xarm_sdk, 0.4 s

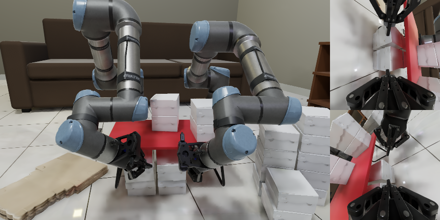R 539 -190 168, -43 68 -60, 79 -5 -61, 0. L 549 -56 165, -73 -23 -64, -67 4 75, 1. Camera 1203 -216 569, -95 12 -28, 12 99 1
right.set_servo_cartesian([539.1, -190.4, 168.0, -134.3, -30.9, 58.9])
right.set_gripper_position(2)
left.set_servo_cartesian([548.6, -55.9, 164.9, 130.7, -10.5, -81.5])
left.set_gripper_position(6)

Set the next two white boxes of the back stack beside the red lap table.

right.set_servo_cartesian([541.0, -173.4, 189.8, -134.5, -30.4, 59.9])
right.set_gripper_position(0)
left.set_servo_cartesian([551.6, -29.6, 187.1, 131.9, -11.3, -80.8])
left.set_gripper_position(4)
